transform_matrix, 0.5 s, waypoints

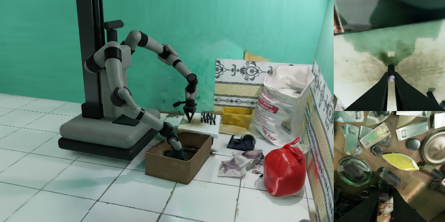R 442 -195 20, 1 0 -100, 91 42 1, 17. L 390 222 154, 1 1 -100, 1 100 1, 9. Camera 898 -1663 918, -31 89 -34, 94 33 0
right matrix: -0.419 0.908 0.008 0.442 0.908 0.419 -0.002 -0.195 -0.005 0.006 -1.000 0.020; gripper: 0.017
left matrix: -1.000 0.012 0.013 0.390 0.012 1.000 0.007 0.222 -0.013 0.008 -1.000 0.154; gripper: 0.009

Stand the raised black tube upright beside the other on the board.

right matrix: -0.418 0.908 0.015 0.442 0.908 0.418 -0.004 -0.199 -0.010 0.012 -1.000 0.023; gripper: 0.004
left matrix: -1.000 0.014 0.013 0.389 0.015 1.000 0.008 0.221 -0.013 0.008 -1.000 0.163; gripper: 0.021
